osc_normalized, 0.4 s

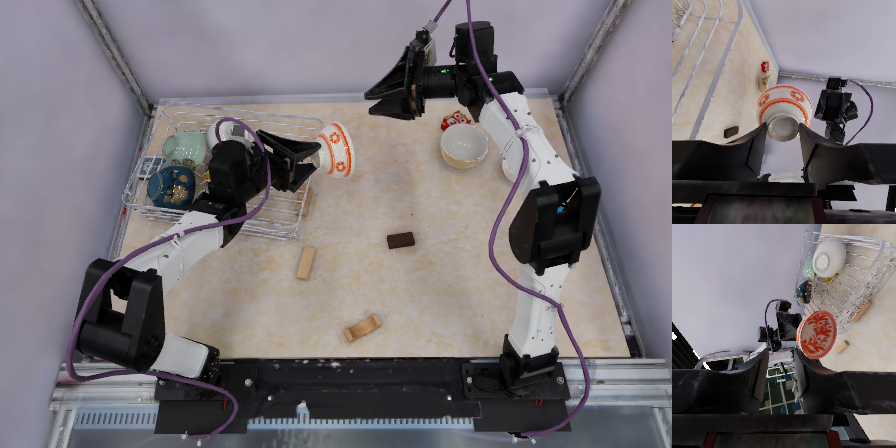R 447 -36 328, 19 96 -21, 7 -22 -97, 39. L 393 88 232, 76 -60 -24, 18 -16 97, 48. Camera -162 16 957, 48 3 -88, 0 -100 -3

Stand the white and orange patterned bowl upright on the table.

[0.007, -0.003, -0.001, 0.005, -0.007, -0.004, 0.09, -0.003, -0.004, 0.041, -0.014, -0.021, -0.008, 0.87]
